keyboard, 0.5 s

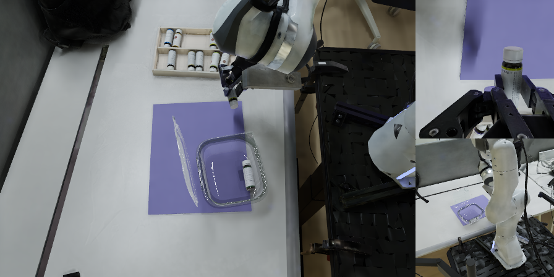R 62 730 513, -32 95 -3, -93 -32 -17, 22. Camera 842, 0 89 46, 100 0 0

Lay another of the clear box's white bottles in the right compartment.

> a40 f15 w144 i8 e8 l10 x22
